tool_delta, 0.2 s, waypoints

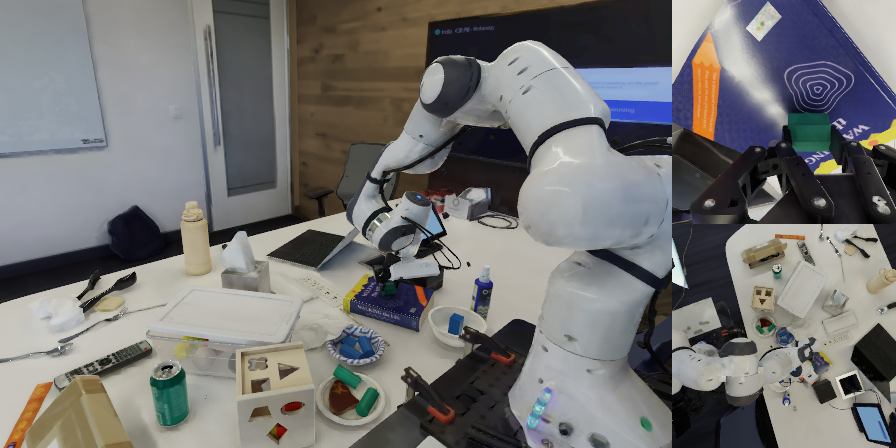R 178 583 1056, -10 93 34, -96 0 -28, 40. Camera 661, 1 34 94, 100 -2 0

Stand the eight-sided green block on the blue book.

R503499500500500500460
